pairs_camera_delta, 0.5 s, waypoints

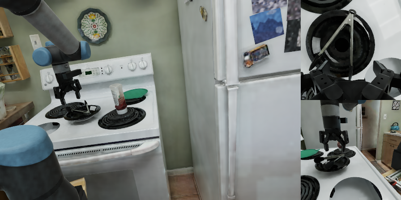R -407 5 1024, 14 93 35, -47 38 -80, 85. Camera 420, -14 -93 -35

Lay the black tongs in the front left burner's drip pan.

position x=-50 y=-74 z=-32 rotation rx=+0.1 ry=+0.0 rz=+0.0 grip=-1
